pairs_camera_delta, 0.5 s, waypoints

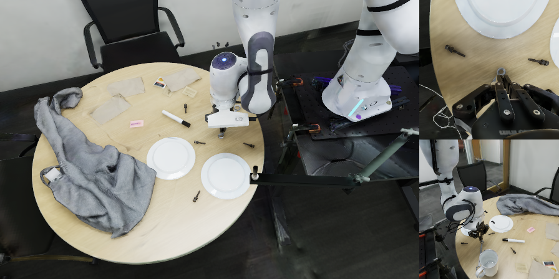R 50 -42 1052, 3 54 84, -100 6 -1, 12. Camera 925, 0 -53 -85

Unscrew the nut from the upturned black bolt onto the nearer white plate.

position x=-4 y=+10 z=+16 rotation rx=+0.3 ry=-1.2 rz=+0.9 grip=-11
